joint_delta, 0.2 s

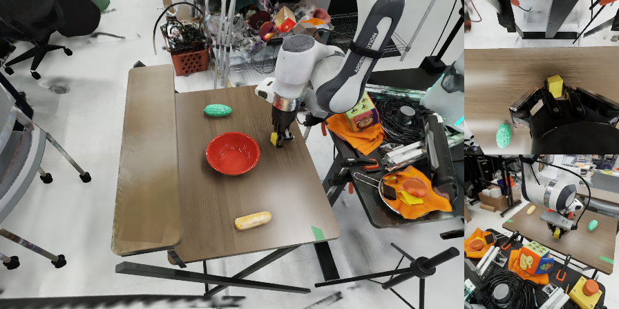R joints 1 37 -1 -131 2 168 -5, 505 0 14, 0 0 -100, -6 100 0, 35. Camera 707 560 711, -6 -59 -80, -100 10 0

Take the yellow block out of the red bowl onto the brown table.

R500488499495500493500520
